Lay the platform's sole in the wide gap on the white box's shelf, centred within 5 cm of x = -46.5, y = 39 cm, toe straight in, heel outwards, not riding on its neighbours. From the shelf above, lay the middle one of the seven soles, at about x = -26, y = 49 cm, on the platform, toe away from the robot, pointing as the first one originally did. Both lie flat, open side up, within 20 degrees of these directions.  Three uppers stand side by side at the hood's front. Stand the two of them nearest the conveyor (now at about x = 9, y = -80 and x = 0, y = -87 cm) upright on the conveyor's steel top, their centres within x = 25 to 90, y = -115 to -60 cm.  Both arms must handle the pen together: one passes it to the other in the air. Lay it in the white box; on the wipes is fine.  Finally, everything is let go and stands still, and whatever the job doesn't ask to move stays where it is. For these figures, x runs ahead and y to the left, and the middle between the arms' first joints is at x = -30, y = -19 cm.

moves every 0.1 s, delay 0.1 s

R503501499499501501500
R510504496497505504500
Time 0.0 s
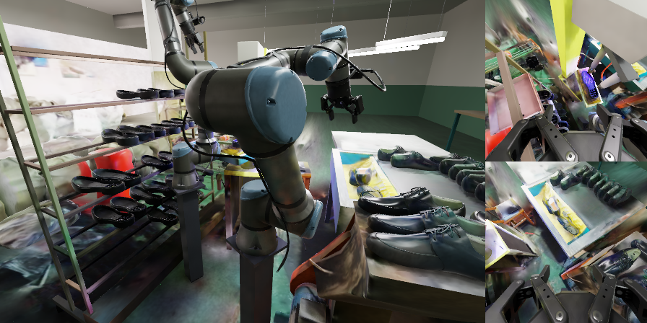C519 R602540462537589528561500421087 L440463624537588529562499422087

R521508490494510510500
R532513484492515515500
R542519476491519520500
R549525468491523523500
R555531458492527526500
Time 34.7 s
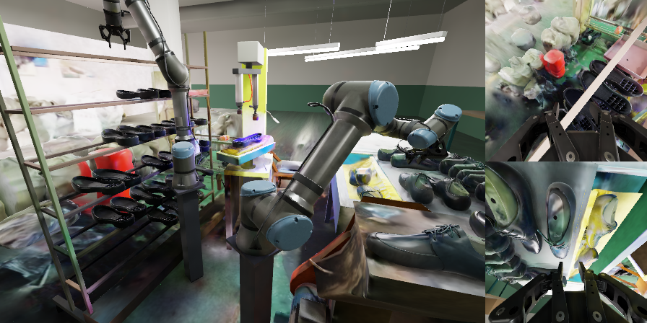C519 R705594509516583554401509515036 L334461587478589541594508533066

R421488589490468487500
R406487593489464485500
R393486593489460483500
R380485589489457482500
R370485581490454481500
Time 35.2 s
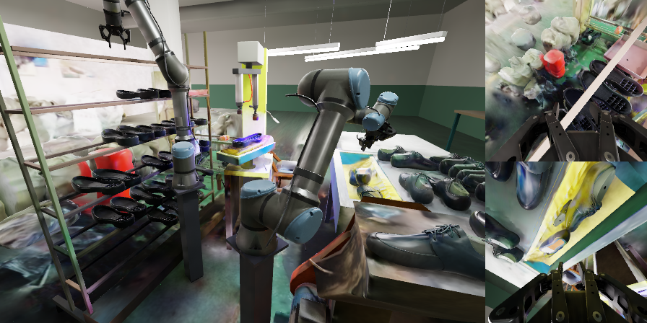C519 R661587550508589546415530456036 L334461587478589541594508533066

R361486572490452480500
R409491542494468486500
R407492534494468486500
R393491529494463484500
R351487533493448478500
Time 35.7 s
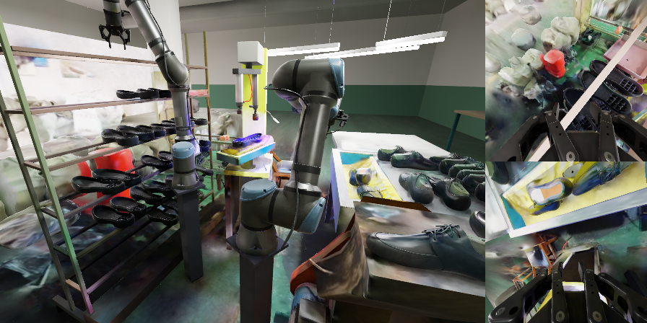C519 R609582573505592539468538414036 L334461587478589541594508533066

R357488519494448478500
R363489507495449478500
R371491497495451478500
R381492487496453479500
R392493481497455480500
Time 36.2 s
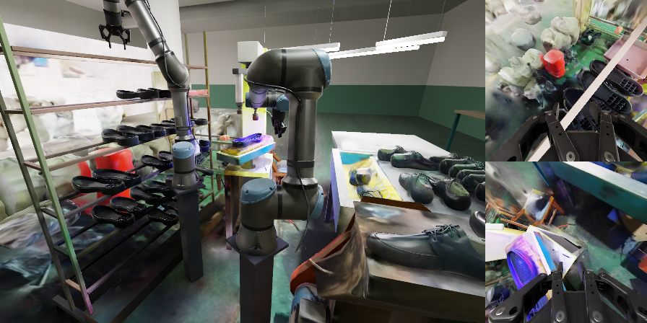C519 R547577576508593537552528419036 L334461587478589541594508533066

R404494477498458482500
R417496475499462484500
R430497474499466485500
R443498476500471487500
R455498479500477489500
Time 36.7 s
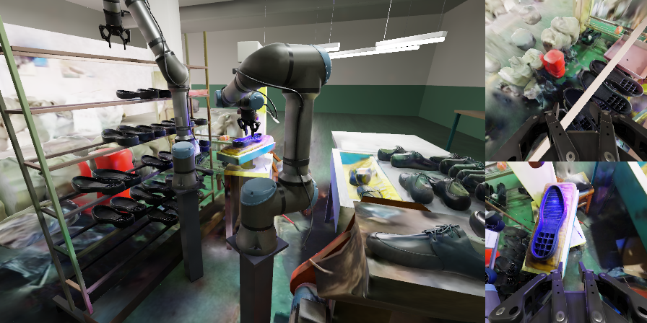C519 R510575564509591540593507463036 L334461587478589541594508533066

R468499484500484493500
R481499490500490495500
R493500496500495498500
hold
hold
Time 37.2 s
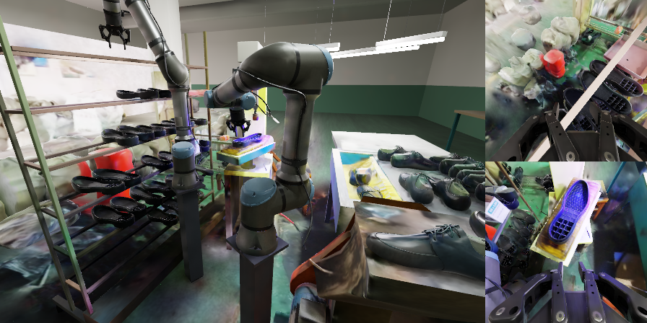C519 R501574560508590542598501479036 L334461587478589541594508533066

hold
hold
R500502503500502499500
R500505512501507497500
R500508524504512493500
R498510536508517490500
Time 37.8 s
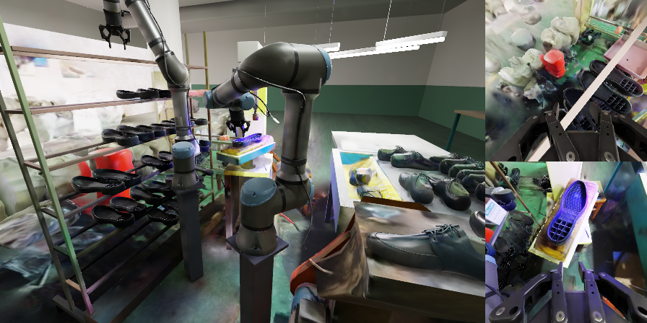C519 R502576564515589543596498472036 L334461587478589541594508533066

R495510543512520488500
R490508548515522487500
R486506548518522487500
R481503546521520488500
R477501540522517489500
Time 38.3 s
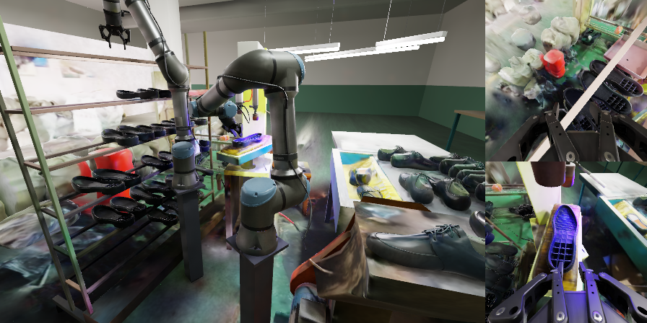C519 R497579584547571552580492440036 L334461587478589541594508533066

R475499533521513491500
R478499524517509493500
R485499515511505496500
R492500507505502499500
R497500502
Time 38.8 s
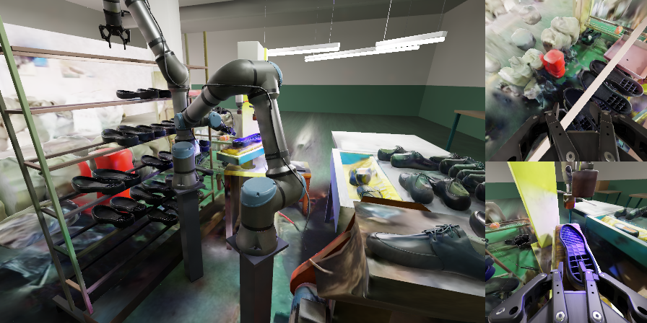C519 R489578594560553560570500429036 L334461587478589541594508533066

hold
hold
hold
R505508509
R520524527
R536539542
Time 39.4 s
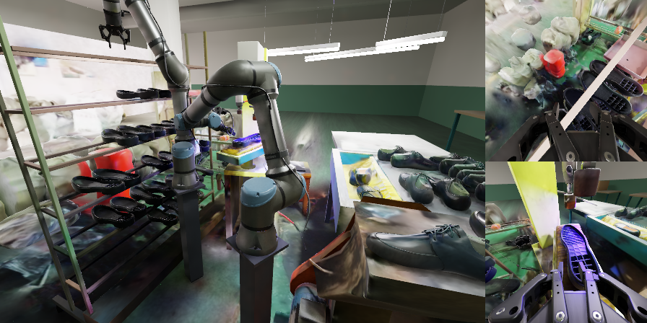C519 R491581597560553560570501429036 L334461587478589541594508533066

R536536538
R520520520
R506506506
hold
hold
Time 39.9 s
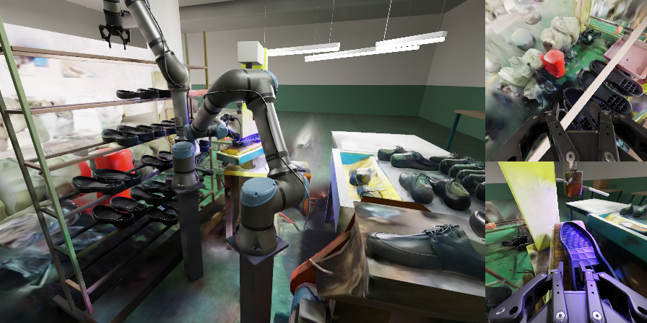C519 R500591607560553560570500429036 L334461587478589541594508533066

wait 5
R500499501500501500464
R500499501500501500464
R500500500500501500466
R500500499500500500483
R500501499500500500485
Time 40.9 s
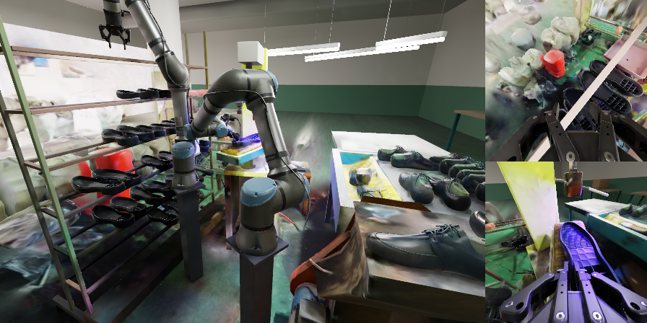C519 R500590607561553559570501428015 L334461587478589541594508533066

R500501500499500500485
R500500500499500500485
hold
hold
R499488499
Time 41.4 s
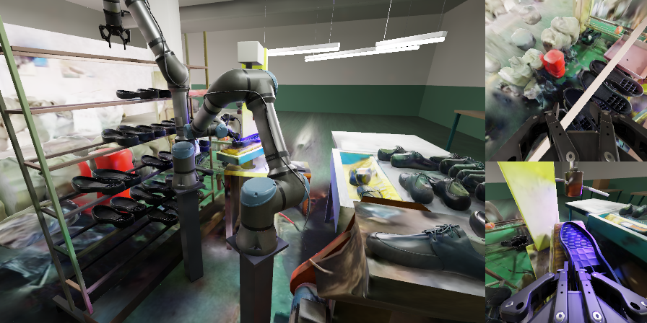C519 R500590607561553559570500428015 L334461587478589541594508533066

R497465497
R497453496
R497466497501500500487
R499487499501500500487
R499497500501500500487
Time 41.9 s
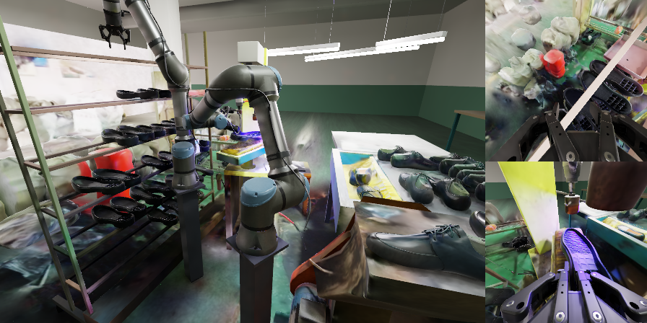C519 R500579606561553559570500428013 L334461587478589541594508533066

hold
hold
R499498500
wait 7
R498498498
R492491491499496501490
R482482481499492502490
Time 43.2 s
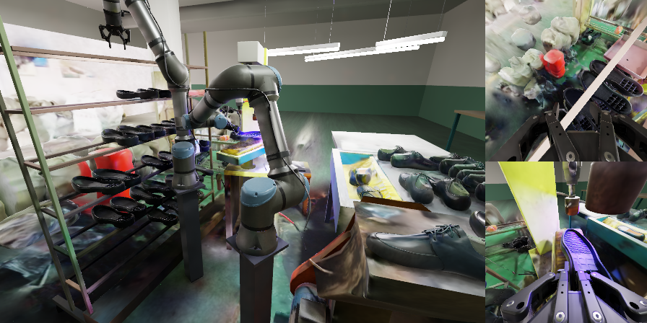C519 R499577605560553560570500429013 L334461587478589541594508533066

R473473470498486504490
R466467460498483504490
R462462450497478505490
R460460440498475504490
R460459432498471505490
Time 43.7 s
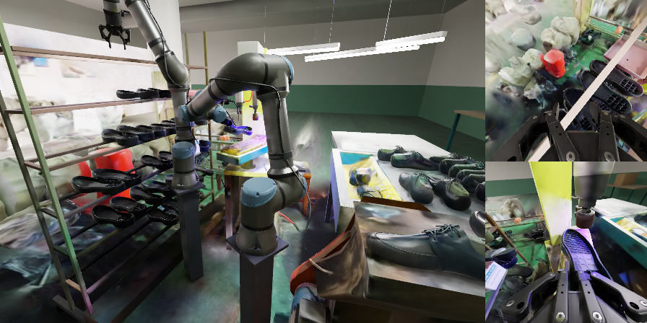C519 R484562586537559572588503452013 L334461587478589541594508533066

R461462425500469504490
R464465420501466504490
R468471416503465503490
R473476415505464503490
R478482416507464503490
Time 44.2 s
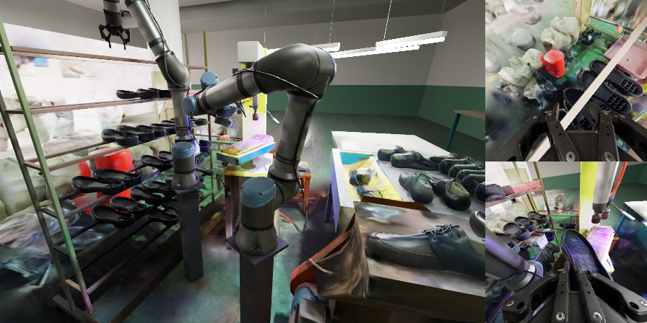C519 R468546550492557581600509503013 L334461587478589541594508533066

R483488419509465502490
R487493424510467502490
R490498430510470502490
R493502438510473502490
R495504446510477502490
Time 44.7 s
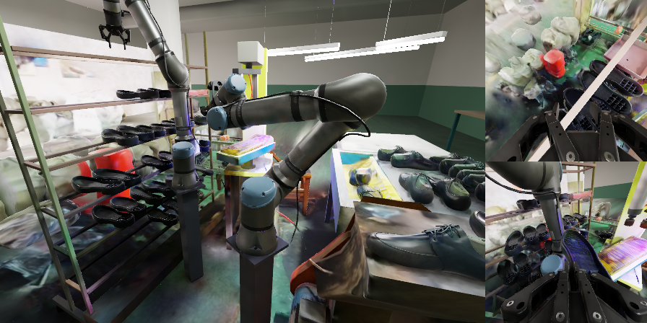C519 R463542516449544574585509553013 L334461587478589541594508533066

R497505457509481502490
R498505468507486502490
R499505481504491501490
R499503491502496500490
R500502498
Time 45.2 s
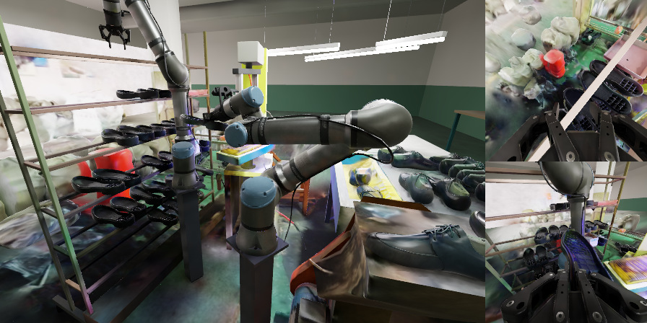C519 R462543502434535566572505569013 L334461587478589541594508533066

hold
R499502500
hold
hold
hold
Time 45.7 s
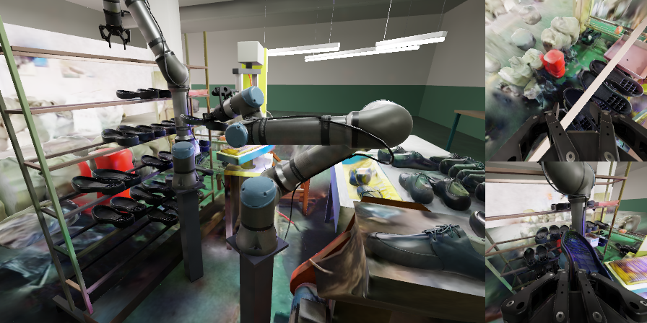C519 R462543502434535566572504569013 L334461587478589541594508533066

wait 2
R495503500500499499490
R482511498501495496490
R463523495502490491490
R445536490504485487490
R433547485505481484490
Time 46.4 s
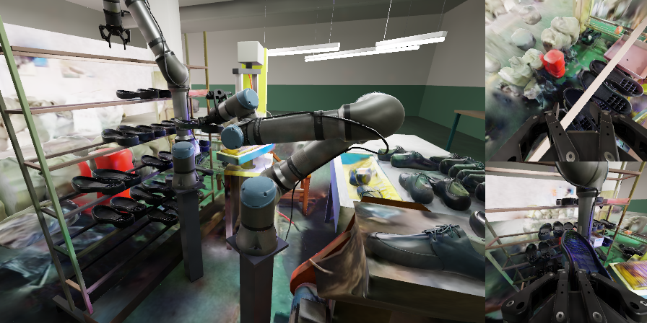C519 R451551501431540560564496576013 L334461587478589541594508533066

R429556479506478483490
R431561473506476483490
R437564468507476484490
R445562466506477485490
R456556467506480487490
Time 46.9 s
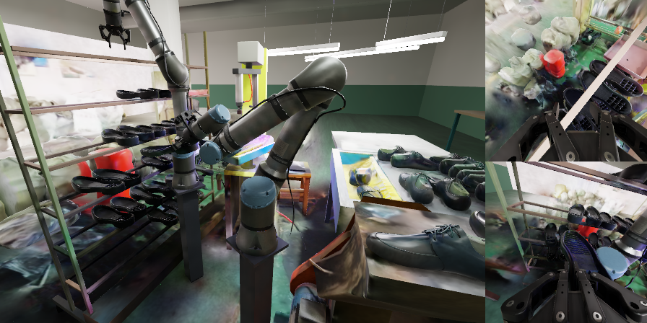C519 R421578488425554539529475592013 L334461587478589541594508533066

R469544473504484491490
R481528482503490495490
R492513492501495498490
R498502497
hold
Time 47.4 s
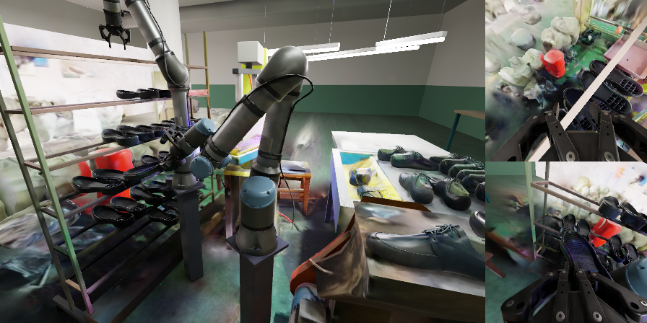C519 R413590481425559529512469594013 L334461587478589541594508533066

hold
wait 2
R496499503500501500490
R486496511500503502490
R470492523499506504490
R455490536498508506490
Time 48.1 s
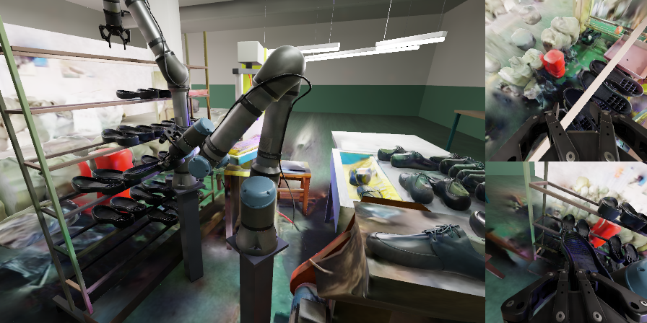C519 R408589484425558531516470594013 L334461587478589541594508533066

R444493547497510507490
R437499558497512508490
R435508567497514509490
R437518575498514510490
R443529578498514511490
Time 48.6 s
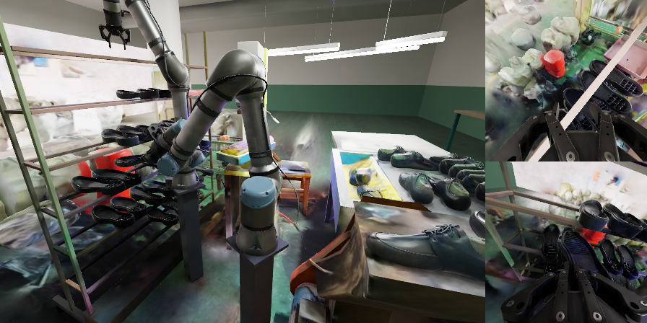C519 R381590510425550543537477590013 L334461587478589541594508533066

R451538579498513511490
R461544575498513510490
R472545568498511508490
R482542557498509507490
R489535544499507506490
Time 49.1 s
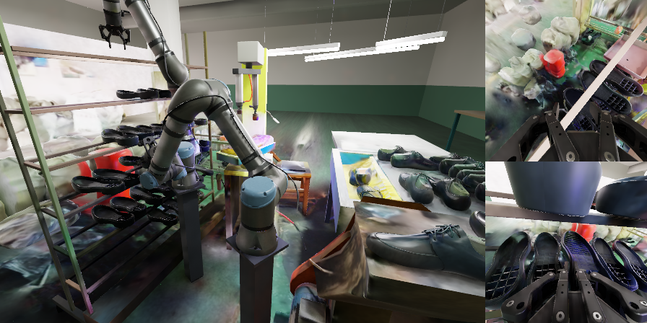C519 R364608542428540556556487582013 L334461587478589541594508533066

R494523527500504504490
R498511512
R500502503
hold
hold
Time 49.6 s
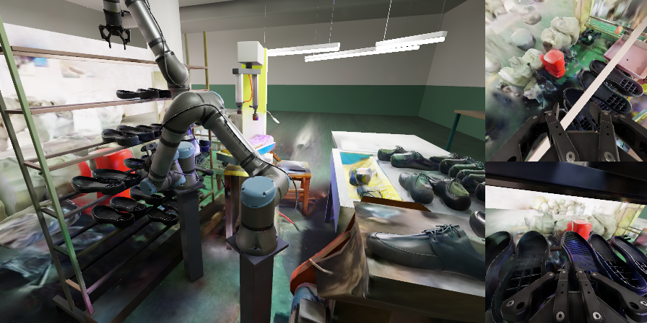C519 R362614549428538558559489580013 L334461587478589541594508533066

hold
R494506504
R485518511500500501490
R482523514
R489516509
R497505503
hold
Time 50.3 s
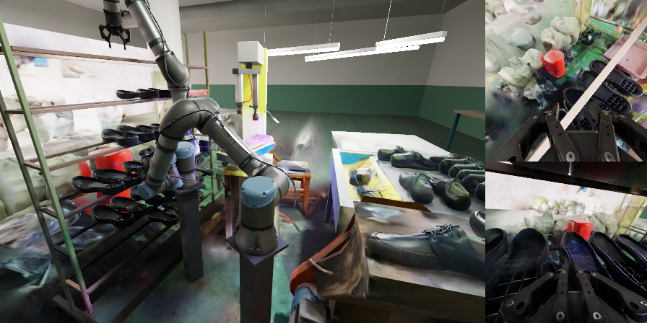C519 R357620553428538558559489580013 L334461587478589541594508533066

hold
hold
R500499500500500501516
R500498500500500501516
R500499500500500500516
R500500500500500500505
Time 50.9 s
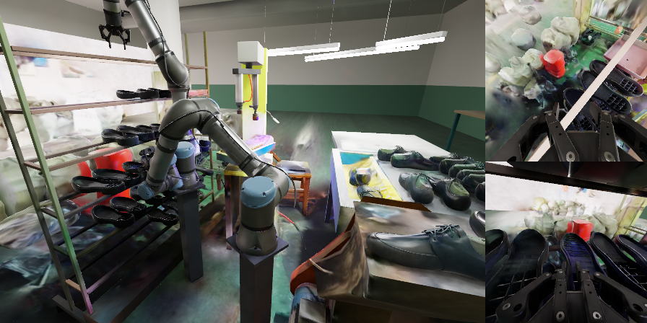C519 R357620553428537558559490580028 L334461587478589541594508533066

hold
hold
hold
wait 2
R505494498
R513483493
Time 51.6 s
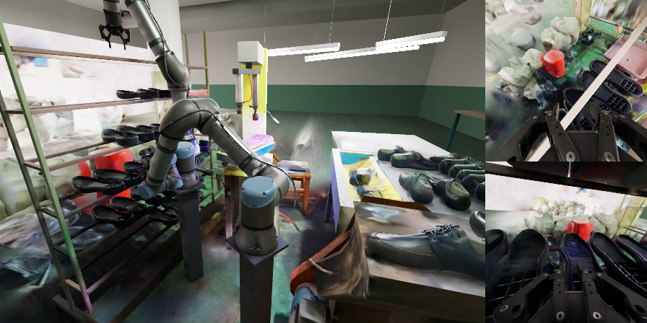C519 R357620553428537558559490580028 L334461587478589541594508533066

R517477491
R511484494
R504494498
hold
hold
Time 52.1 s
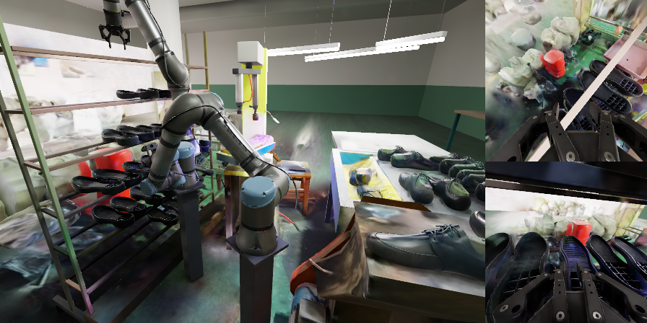C519 R362614550428537558559490580028 L334461587478589541594508533066

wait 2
R501495499
R505485498497501499500
R511470495494502498500
R520456491491503497500
R529447487490503497500
R540442481488504497500
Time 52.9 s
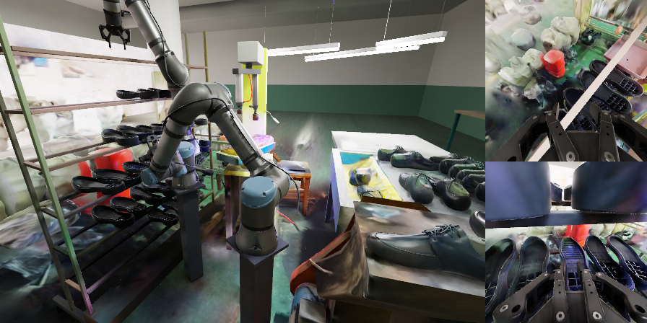C519 R368600548431545557561495579028 L334461587478589541594508533066

R550441476487505497500
R559444470486507496500
R566451466486507495500
R570460463487507495500
R570469462488506496500
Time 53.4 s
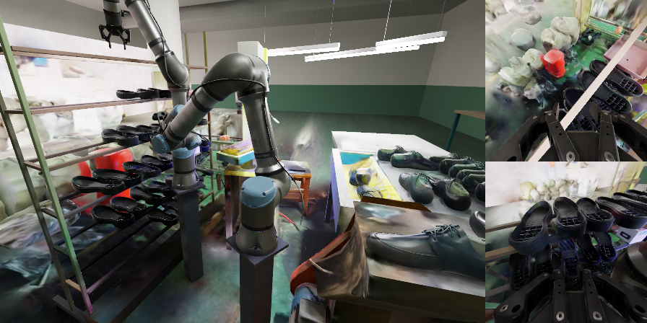C519 R395576534440561552569507572028 L334461587478589541594508533066

R565479464489506497500
R557486468491506497500
R544493475493505497500
R528497485496503498500
R512500493
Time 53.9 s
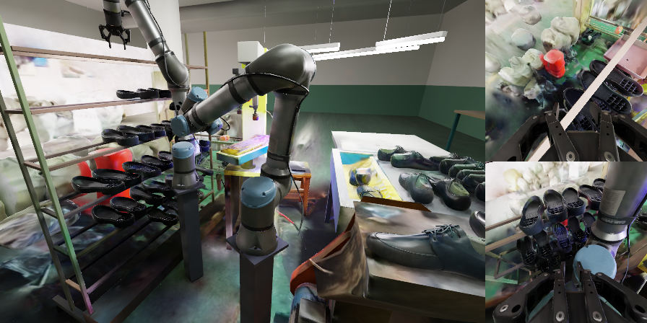C519 R419570521447570548575513565028 L334461587478589541594508533066

R503501498
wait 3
R505501504
R519503514500503499500
R541506529499507497500
R563509541499511496500
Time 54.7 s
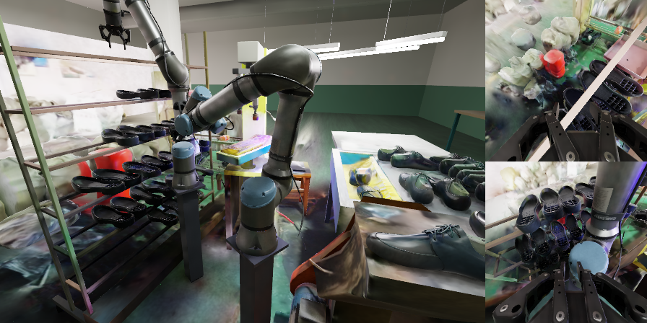C519 R426571525449571549577512562028 L334461587478589541594508533066

R584510549499514495500
R601511550499516495500
R617513546498517494500
R627514537498518494500
R632514526497519494500
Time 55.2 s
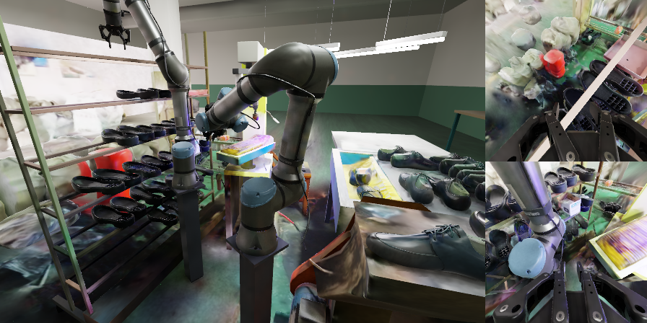C519 R472576547469576557591506541028 L334461587478589541594508533066

R633515514497519495500
R628514503496518496500
R617513493496517497500
R602510486496515497500
R585509483497513498500
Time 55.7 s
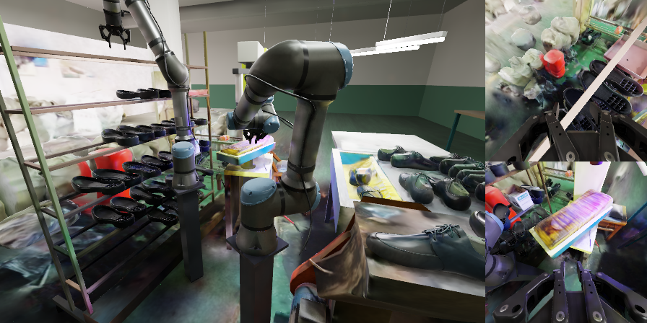C519 R528583548491581558599501514028 L334461587478589541594508533066

R564507484498510498500
R539504488499506499500
R516502494
R504500498
hold
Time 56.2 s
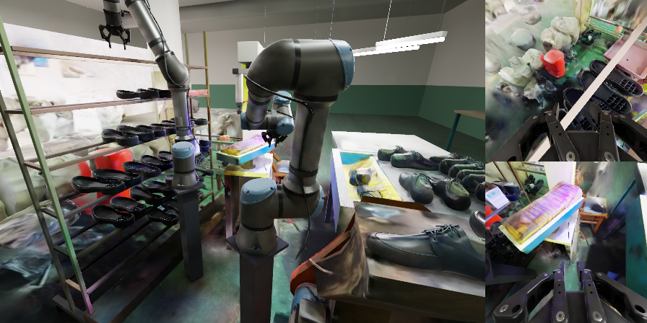C519 R545584544498582558600500505028 L334461587478589541594508533066

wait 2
R500501502
R500503507
R500506514502500500500
R500508522505500500500
R499511528507501500500
R499516532507501500500
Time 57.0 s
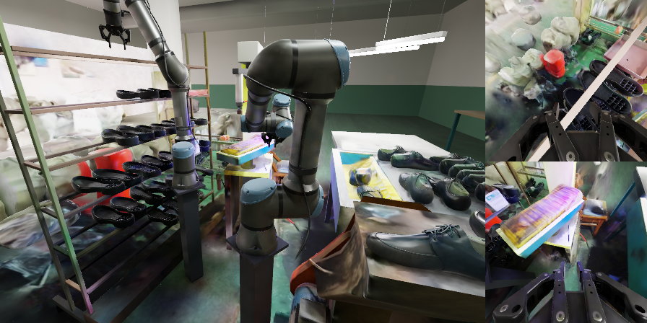C519 R545587551498579562600499505028 L334461587478589541594508533066

R499520535507501500500
R499523537508500500500
R498524538510500500500
R498527536511500500500
R498529534511501500500
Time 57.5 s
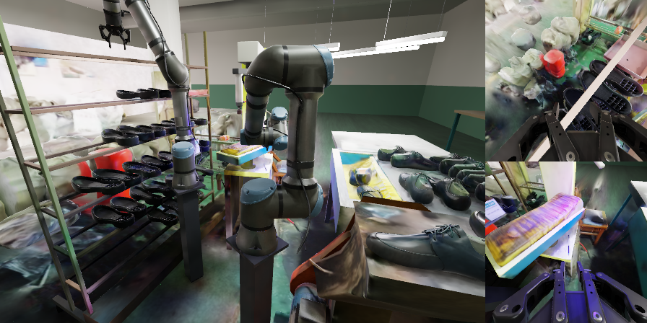C519 R544597567498569572600499504028 L334461587478589541594508533066

R498532530511501500500
R498533526511501500500
R498533521511501500500
R499533516510501500500
R498531512510501501500
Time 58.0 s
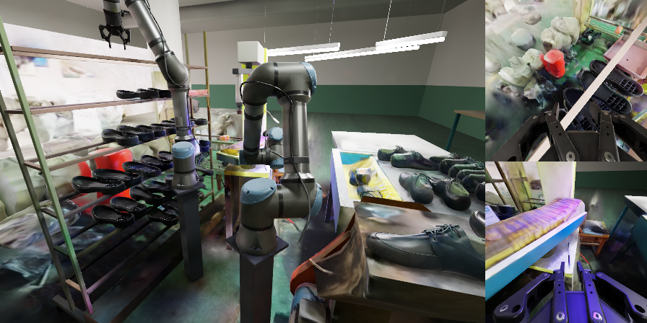C519 R544612578499556583600499502028 L334461587478589541594508533066

R499530507510500501500
R499528503510500501500
R499526500509500500500
R500523498508501500500
R499520496506501500500
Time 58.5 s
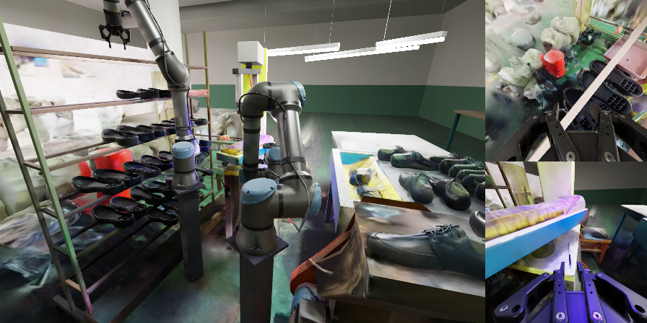C519 R543624579499543590600500501028 L334461587478589541594508533066

R500516495505501500500
R499511496504500500500
R500508497
R499504499
hold
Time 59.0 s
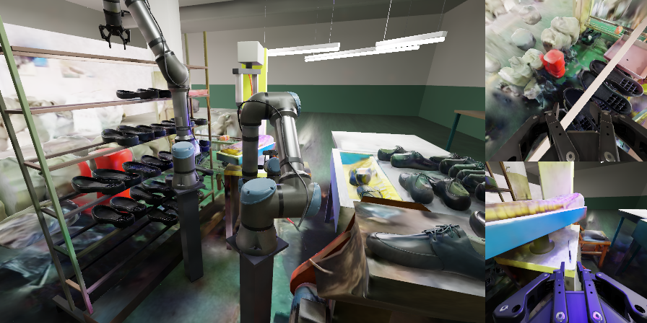C519 R543629577499538593600500501028 L334461587478589541594508533066

hold
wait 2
R500506514
R501519544
R502530569
R503528564
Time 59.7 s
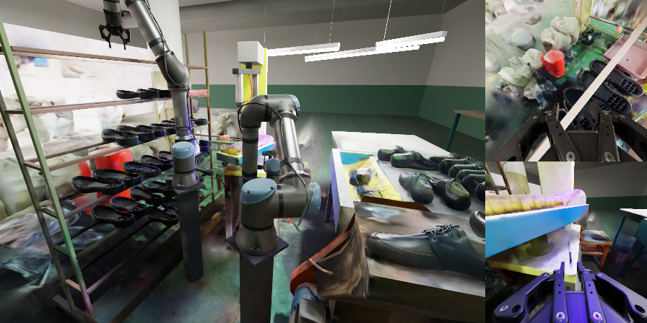C519 R543634591500537593600500501028 L334461587478589541594508533066

R502516533
R501505509
hold
hold
hold
R500501499500499500472
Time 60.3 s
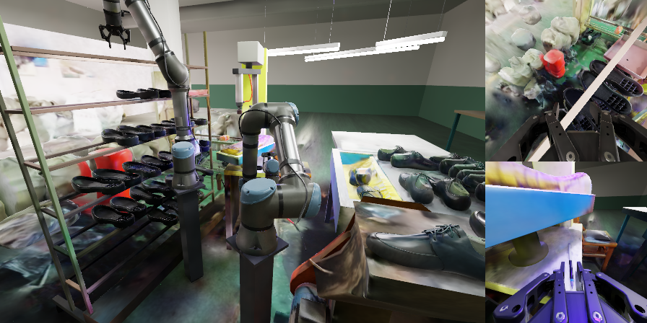C519 R544638599500538593600500501028 L334461587478589541594508533066

R500500500500499500472
R500500500500500500475
R500500500500500500491
R500500500500500500494
R499500500500499500494
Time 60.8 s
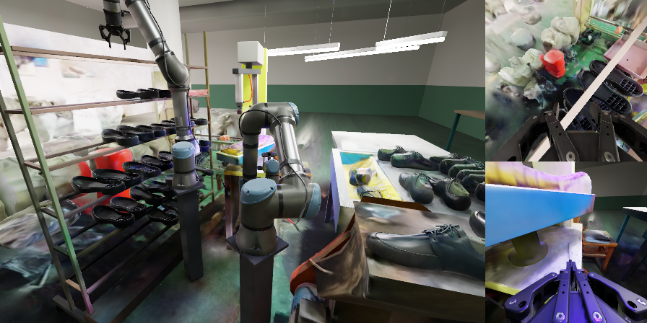C519 R544638599499538593600500501006 L334461587478589541594508533066

R500500500500500500494
hold
R500493486
R500479460
R500472448
R500480466
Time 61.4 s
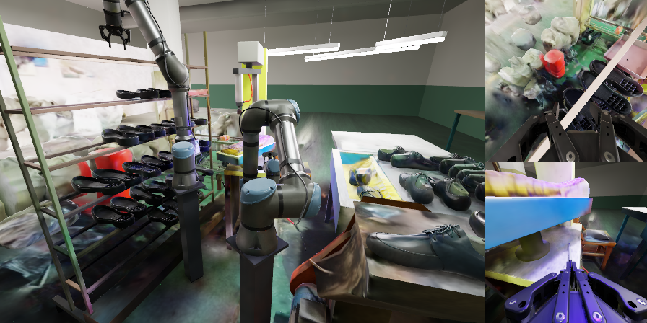C519 R544633588499538593600500501006 L334461587478589541594508533066

R500493490
hold
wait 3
R502493500501500500494
R508475497504499499494
R518448492509499497494
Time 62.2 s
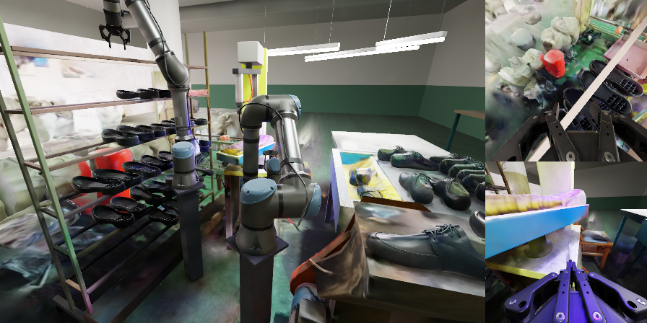C519 R545629585499536593600499502006 L334461587478589541594508533066

R528420483514498494494
R535398473518498491494
R540381459521498488494
R541370443523499485494
R538365427525500482494
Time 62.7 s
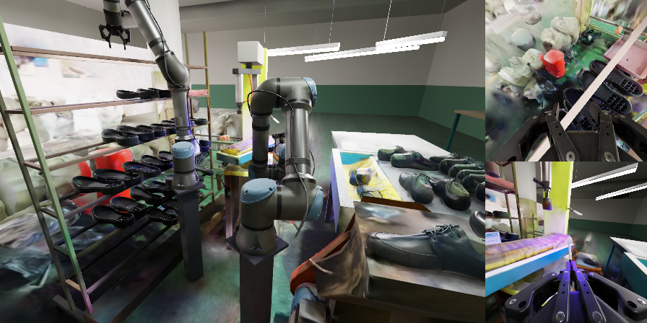C519 R560582571499509600599484502006 L334461587478589541594508533066

R522414448516501487494
R517417439517501485494
R512412423518502481494
R511421431516502483494
R501431428515504482494
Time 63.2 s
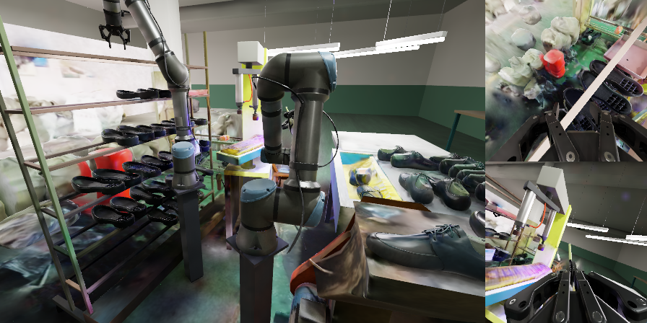C519 R569538539499478598591458492006 L334461587478589541594508533066

R494433418517505479494
R486415388522507472494
R478434397519507473494
R474450409515507475494
R474466426512507478494
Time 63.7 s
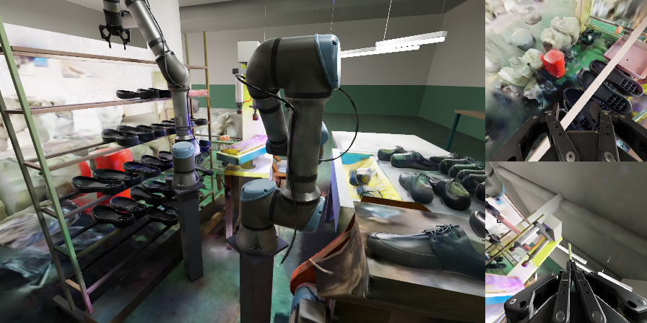C519 R562509498495453588568434469006 L334461587478589541594508533066

R477478445509506484494
R485488467506504490494
R493495486502501496494
R499500497
hold
